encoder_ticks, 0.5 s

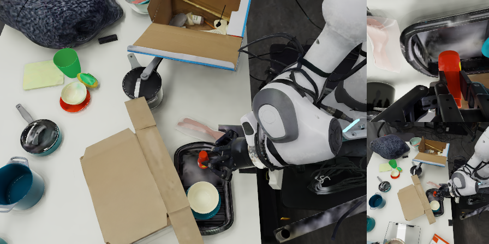R joints 11 4 21 -153 -109 150 144, 414 206 73, 65 -11 -75, 16 99 -1, 22. Camera 438 498 854, 6 -46 -89, -100 -7 -3
2172,2092,2290,311,804,3754,3691,22

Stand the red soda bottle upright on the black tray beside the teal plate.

2181,2131,2297,320,762,3701,3758,0
